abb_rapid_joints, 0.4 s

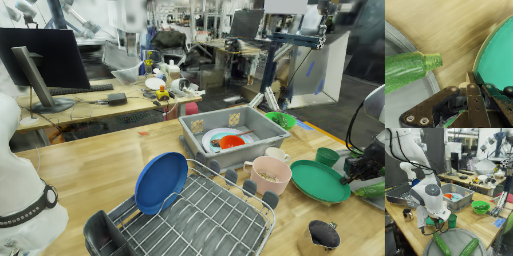R joints -26 28 16 -140 59 163 -51, 444 -55 55, 13 34 -93, 32 88 37, 3. Camera 161 584 546, 81 -25 -54, -28 -96 2
MoveAbsJ [-26.2,27.8,15.8,-140.0,59.5,163.4,-51.4], vmax, fine, tool0;
g_MoveTo 3.2;

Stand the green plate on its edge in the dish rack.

MoveAbsJ [-26.1,13.0,13.9,-148.5,53.7,155.6,-44.2], vmax, fine, tool0;
g_MoveTo 0.2;
